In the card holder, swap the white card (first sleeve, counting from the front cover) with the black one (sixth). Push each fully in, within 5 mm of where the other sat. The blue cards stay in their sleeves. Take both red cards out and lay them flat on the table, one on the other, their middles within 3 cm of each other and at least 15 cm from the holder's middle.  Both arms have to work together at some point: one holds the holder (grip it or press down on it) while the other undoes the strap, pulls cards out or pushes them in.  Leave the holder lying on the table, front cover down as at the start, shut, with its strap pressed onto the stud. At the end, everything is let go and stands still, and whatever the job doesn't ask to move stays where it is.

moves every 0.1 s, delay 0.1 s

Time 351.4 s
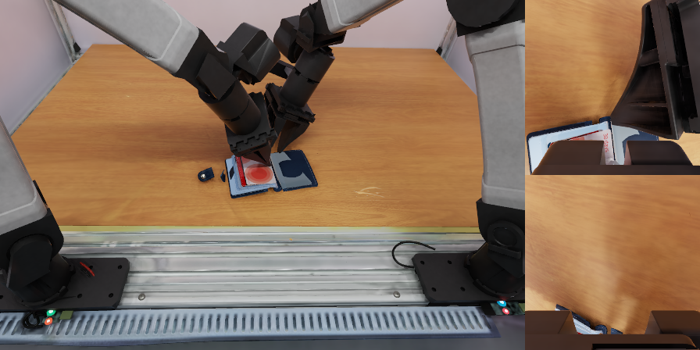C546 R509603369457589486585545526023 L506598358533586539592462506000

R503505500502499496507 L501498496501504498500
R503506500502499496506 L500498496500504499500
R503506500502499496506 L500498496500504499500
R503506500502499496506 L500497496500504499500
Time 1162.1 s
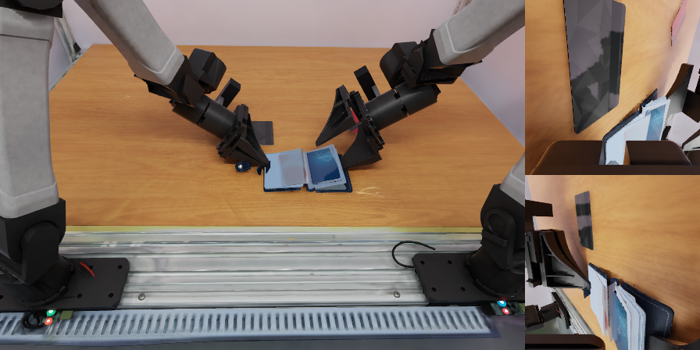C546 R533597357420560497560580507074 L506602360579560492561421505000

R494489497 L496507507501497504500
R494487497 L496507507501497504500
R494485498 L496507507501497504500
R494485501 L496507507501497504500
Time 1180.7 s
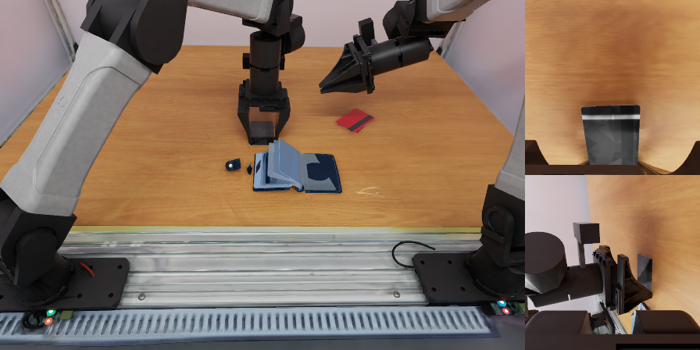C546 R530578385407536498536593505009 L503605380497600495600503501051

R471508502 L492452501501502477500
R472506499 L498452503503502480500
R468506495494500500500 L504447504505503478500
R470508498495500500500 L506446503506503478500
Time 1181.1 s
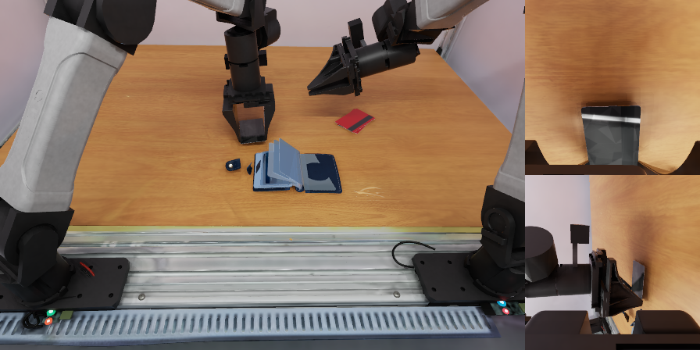C546 R524580386406535500535593510009 L498602379510599491600491503051

R471508500494501499500 L505446502506503478500
R479506498494501499500 L504452504506502482500
R482505498495501499500 L505459504506502486500
R484504500497501499500 L506464503506503490500
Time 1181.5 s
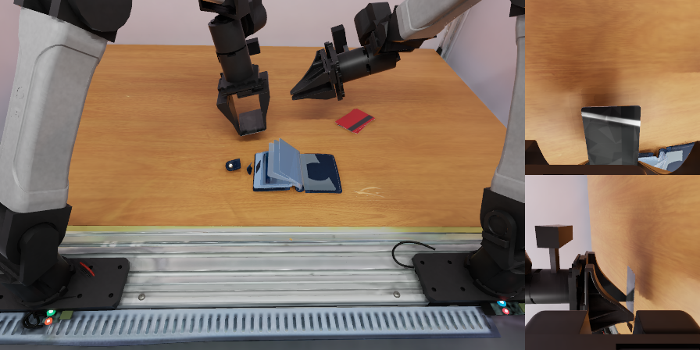C546 R517583386406535499535593507009 L498596379522597491598478504051

R483505499 L506466503507503491500
R487504498 L505467504507502492500
R488503498 L505467504507502492500
R489503499 L504469504507502493500
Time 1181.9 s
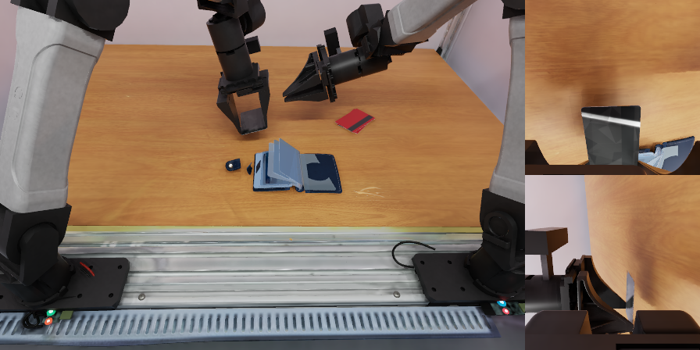C546 R513584386407536499536593506009 L498594379525596490597475503051

R487503499 L503475504506501495500
R487504498 L501485503504500497500
R487504498 L500494502
R489503498
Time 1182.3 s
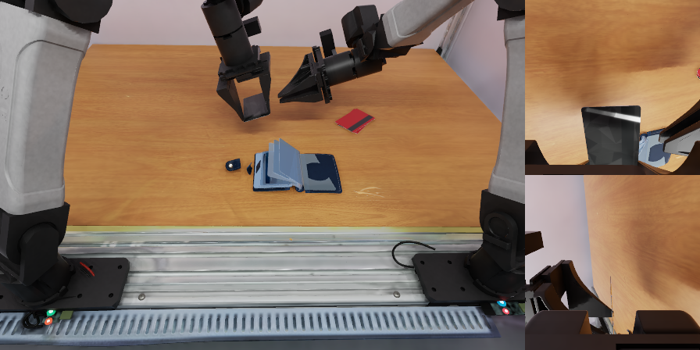C546 R511585386407536499536593505009 L499587380530595496595470500051

R492501498
R494500498
R495500498
R495500498
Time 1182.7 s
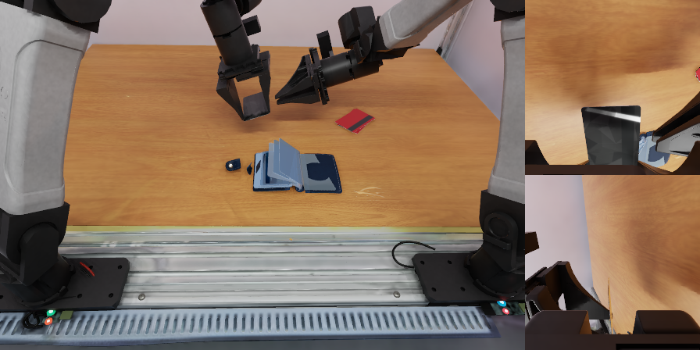C546 R510585386407537499536593504009 L499587380530595496595470500051

R495500498
R496500498
R497500499
hold
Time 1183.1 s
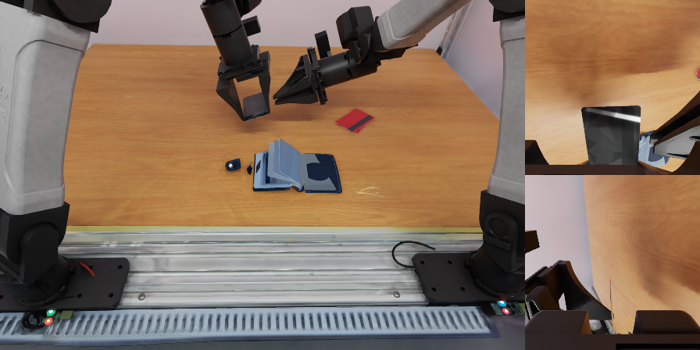C546 R509585386407536499536593505009 L499587380530595496595470500051

hold
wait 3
R497501501
R494502502
R495501501
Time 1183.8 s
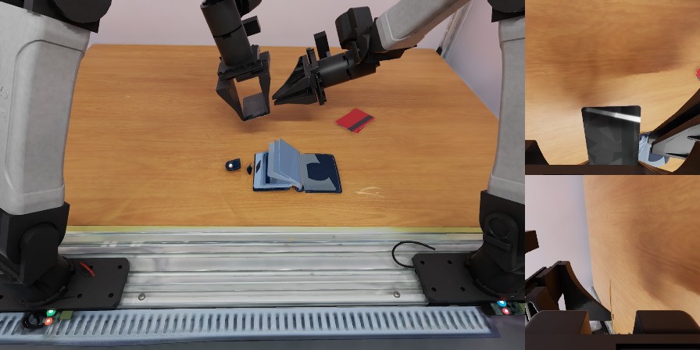C546 R508586386407536499536593505009 L499587380530595496595470500051

R494501502
R493500504
R494500504
R493499504
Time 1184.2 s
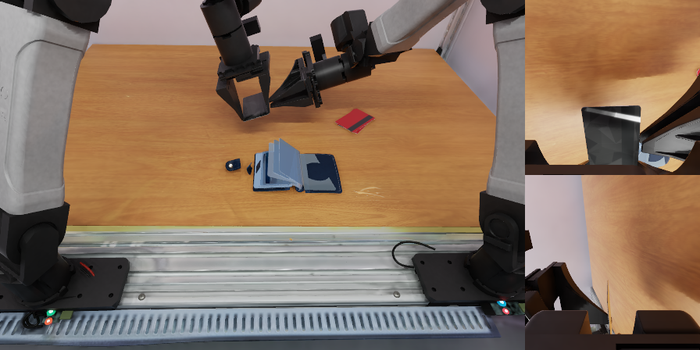C546 R506587385407537498536593504009 L499587380530595496595470500051

R492498505
R493497506
R496496506
R497496506
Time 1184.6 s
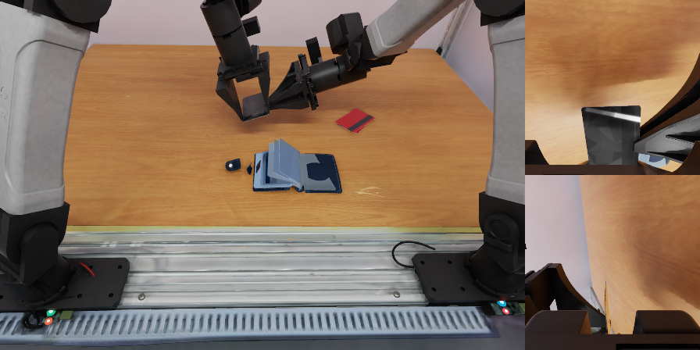C546 R504588385407537498537593503009 L499587380530595496596470500051

R498495507
R498495507
R498495507
R498495506
R499495504
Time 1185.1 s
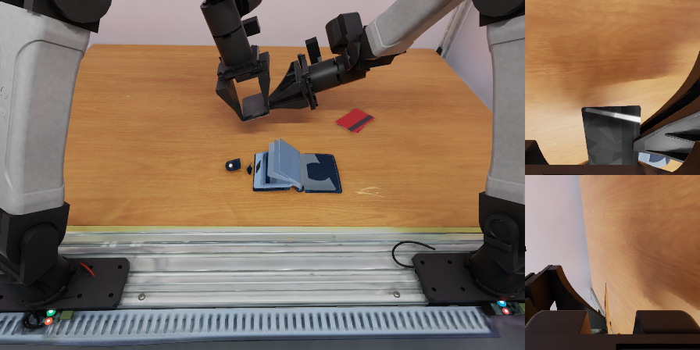C546 R504588386407537498537593504009 L499587380529595496596471500051

R499496502
R500497501
R500498501
hold
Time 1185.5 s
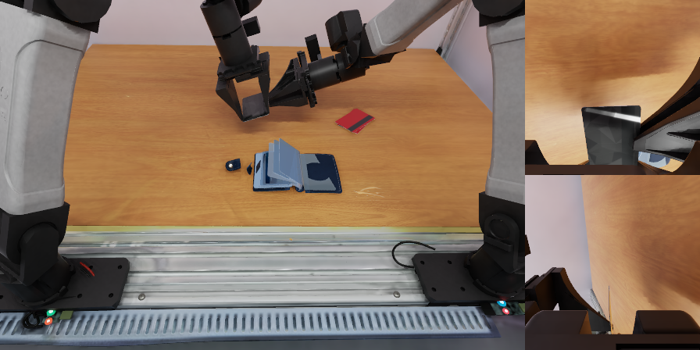C546 R504588387407537499536593505009 L499587380529595496596471500051

hold
hold
hold
R499499499
R498499499
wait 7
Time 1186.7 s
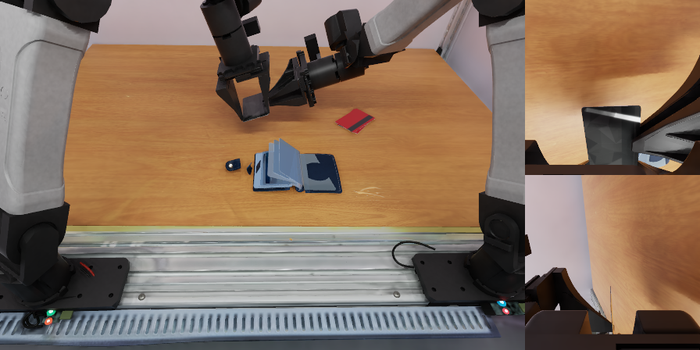C546 R503587387407536499536593505009 L499587380530595496595470500051

hold
hold
hold
R500500500500500500491
R500500500500500500491
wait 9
L500500501500500500514
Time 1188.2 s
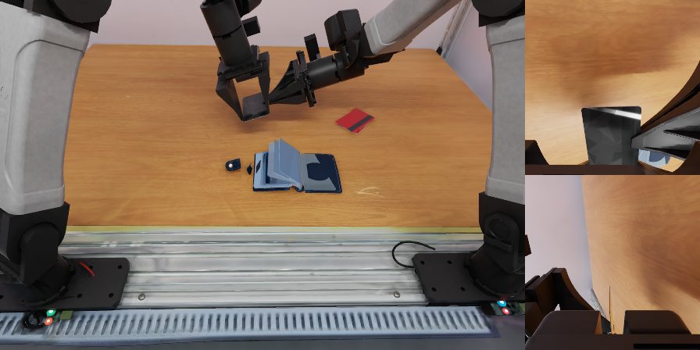C546 R503587387407537499536593505000 L499587380530595496595470500051

hold
L500500501500500500496
L500500501500500500490
hold
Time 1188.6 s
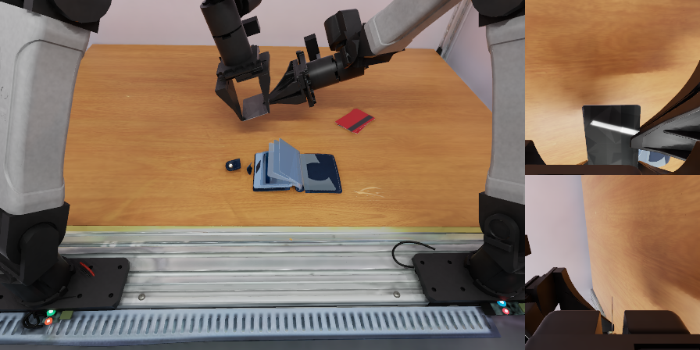C546 R503587387407537499536593504000 L499587380530595496595470500054

hold
hold
hold
hold
L500501499500500500510
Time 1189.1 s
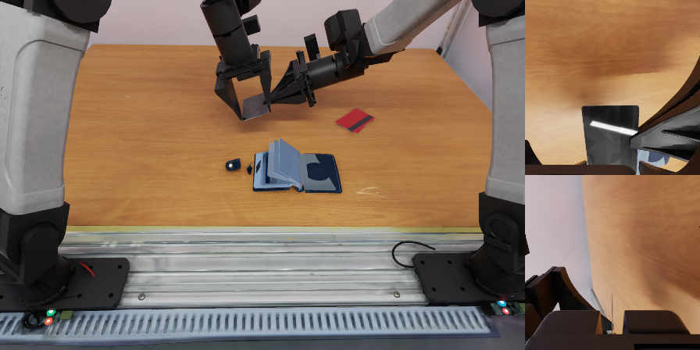C546 R503587387407537499536593504000 L499587380530595496595470500058

L500501499500500500510
L500501499499500500505
hold
hold
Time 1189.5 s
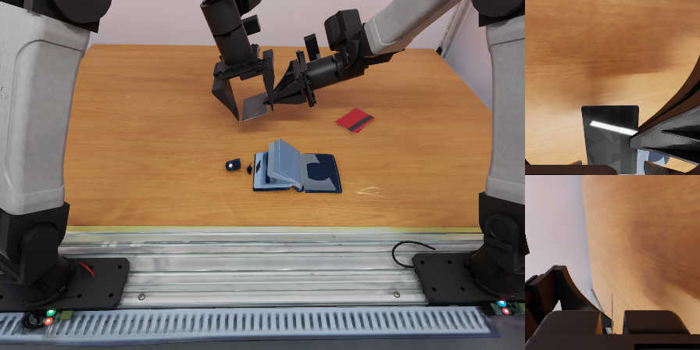C546 R503587387407537499536593504000 L499587380530595496595470500069

hold
L495494500500500499500
L491487500
L487481501500500497500
L486474503502501496500
R513498497 L496473494504502495495
R526496493 L507474484505502494495
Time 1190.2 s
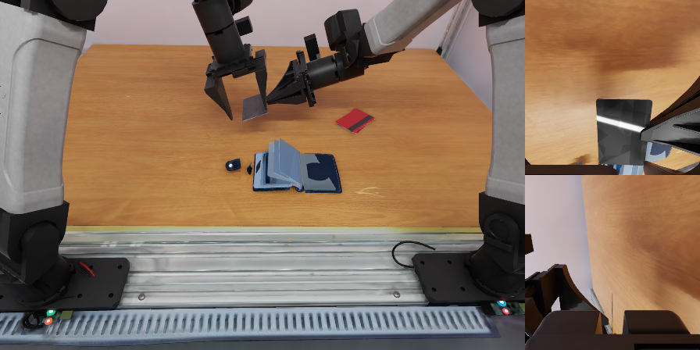C546 R503587386407537498536593504000 L496585379531595492595470503066

R536493489501499499500 L514479474504502494490
R544490487 L516487466501502495490
R544486486506499500500 L520498468499501497490
R542486484507498500500 L521504474499500498490
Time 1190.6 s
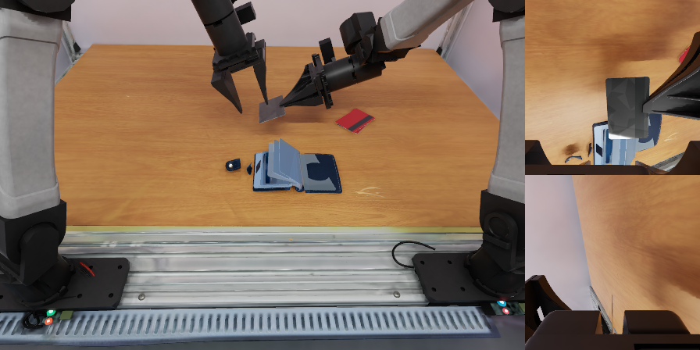C546 R513587385408539497539592499000 L500579374536593496593464500050

R541488483507497500500 L521507479500499498490
R541490483507497500500 L520508479499499498490
R532498477508497501500 L520507478499499498490
R523503470509497501500 L521506479500499498490
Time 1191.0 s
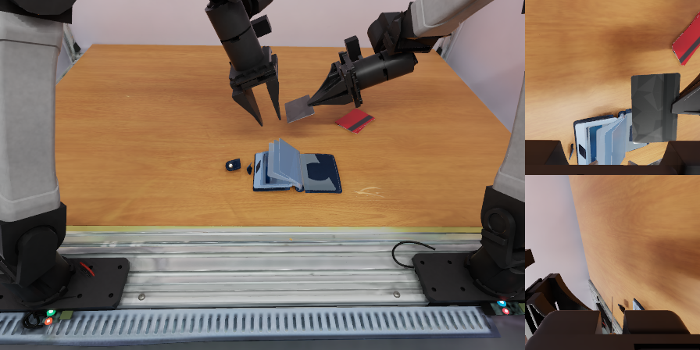C546 R526584381409540497540591497000 L507583368538592496592462499029

R516507461507496500500 L513503483500499499490
R514510458504497500500 L504500488499499500490
R511506471503498500500 L499497494500498500493
R511505474503499500500 L498497496501499500495
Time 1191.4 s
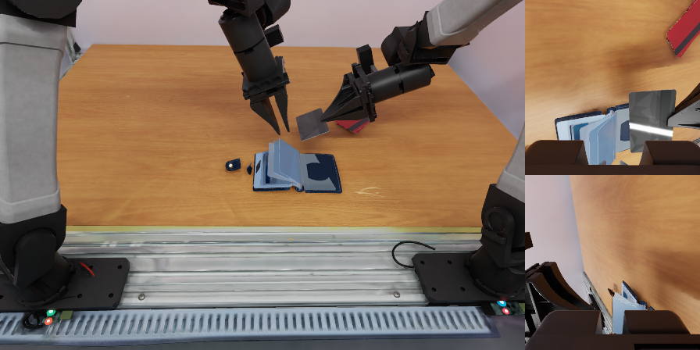C546 R531587372409541496541591502000 L512585364539592495592461499015

R511504475503499500500 L497497496501499500495
R511505472 L497497497501500500495
R509503480 L497497498501500500495
R508502482502499500500 L498498499
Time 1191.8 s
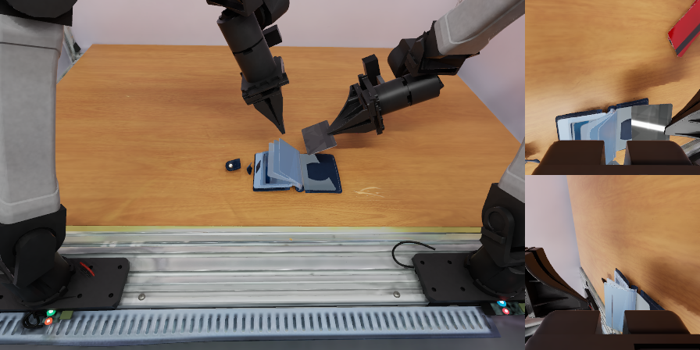C546 R533590364409541495541591503000 L512585364539592495592461501000

R507502483
R507502482
R507502482 L500501501501500500505
R507501484
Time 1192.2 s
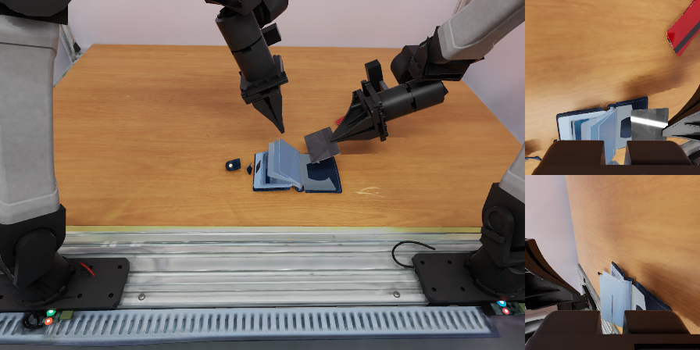C546 R535591361409541494541591504000 L512584364540592495592460500000

R507501485501500499500
R506501485
R506501485
R505501487
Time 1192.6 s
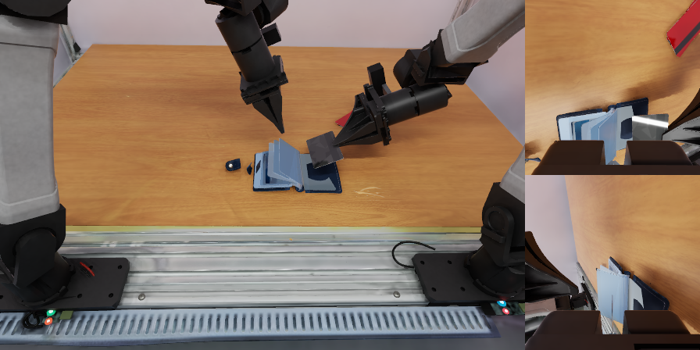C546 R535592359409542494541591505000 L512584364540592496592460500000

R505501490
R504500492
R504500492
R504500492
R504500492
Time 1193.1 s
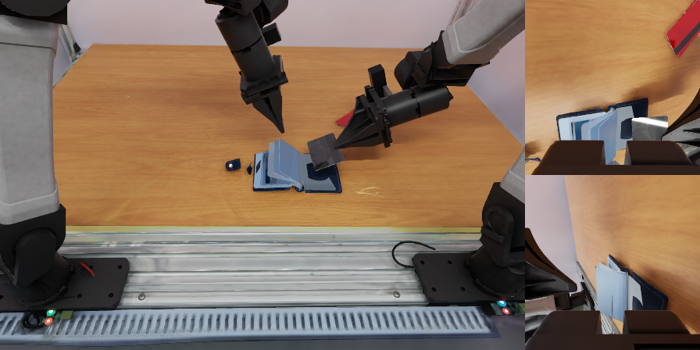C546 R536592358409542494541591505000 L512584364540592496592460500000

R504500494
R502501496
R501501498
hold
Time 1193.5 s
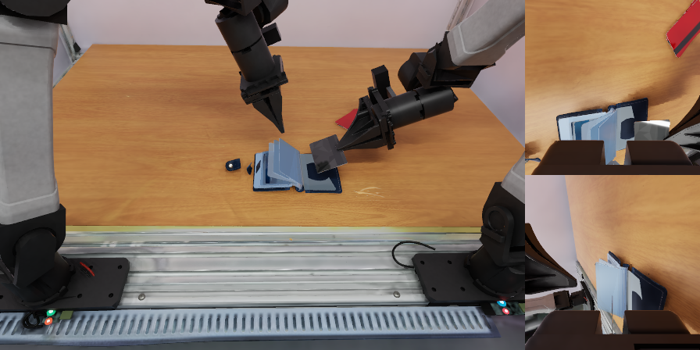C546 R537591356409542494541591505000 L512584364540592496592460500000

hold
hold
L502507499
L505515498
L506521497499500499500
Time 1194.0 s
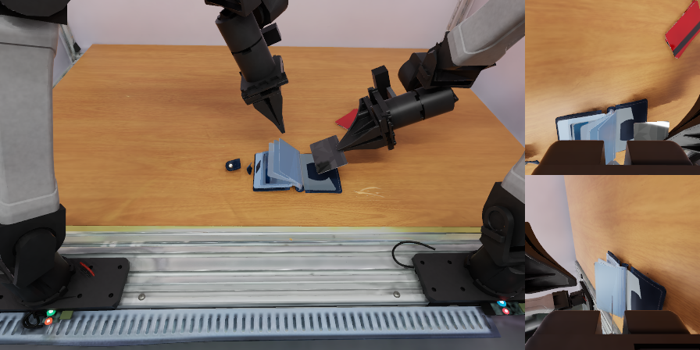C546 R537592356409542495542591505000 L512585364541591497591459500000

L506525495
L503523495497500499500
L500521495496500499500
L498519494495500498500
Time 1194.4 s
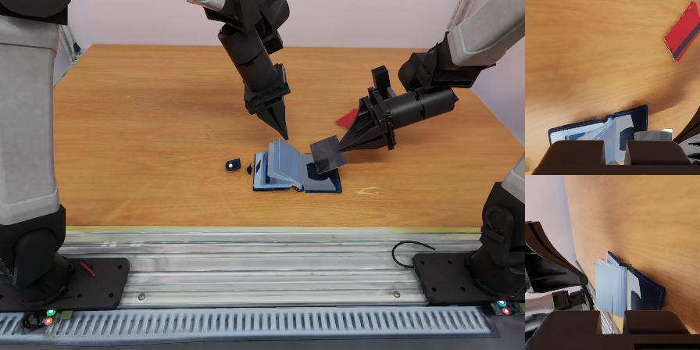C546 R537592356409542495542591505000 L514589365543590500590457499000

L498517495495500497500
L497515495495501494500
L496513496495501492500
L493511497495500490500
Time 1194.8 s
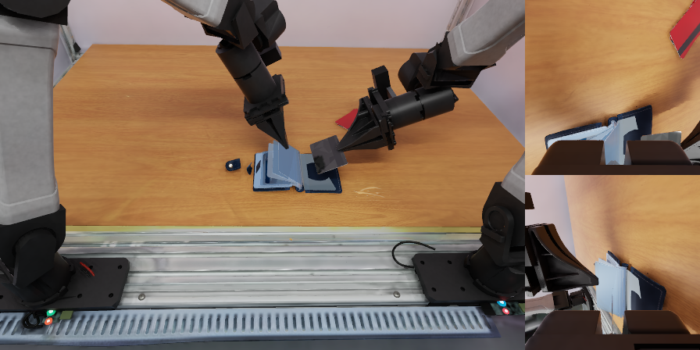C546 R537592356409542495542591505000 L514593363547588499588453498000

L492508498496500489500
L495503497496501492500
L496500497497502491500
L498500498498502489500
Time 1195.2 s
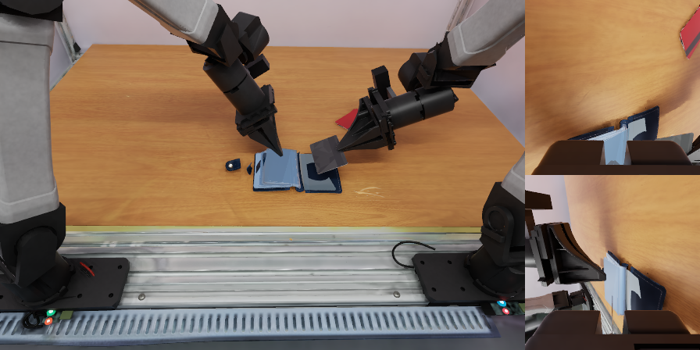C546 R537592356409542495542591505000 L512597363555584498584445501000

L494502498498502487500
L493503498497502487500
L494502497497502491500
L496500497497502495500
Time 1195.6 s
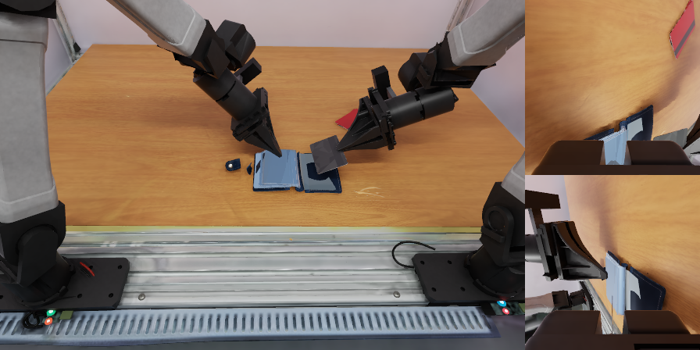C546 R537592356409542495542591505000 L511598363565576498576435501000

L498500497498502497500
hold
hold
hold
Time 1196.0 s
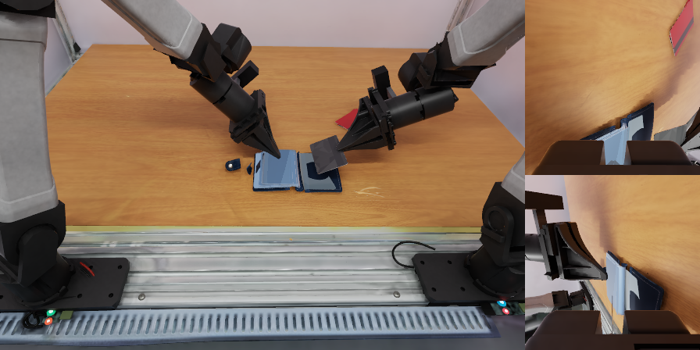C546 R537592356409542495542591505000 L511598363567575497575433502000

hold
hold
hold
hold
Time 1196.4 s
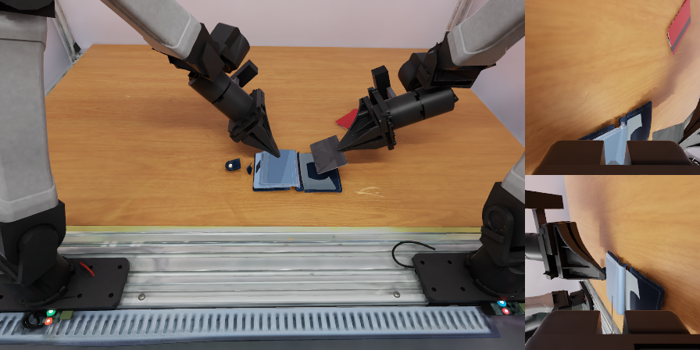C546 R537592356409542495542591505000 L510597363568574496574432501000

hold
hold
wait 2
L497502500500500499500
L495502500500500497500
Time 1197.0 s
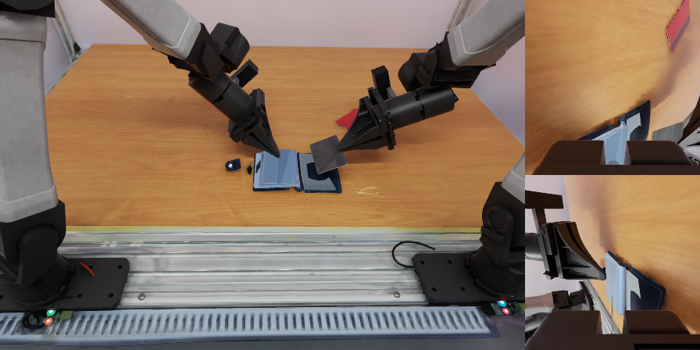C546 R537592356409542495542591505000 L510597363568573496573432501000

L493501500499500496500
L492500499499500496500
L492499499500500495500
L492498499500500495500
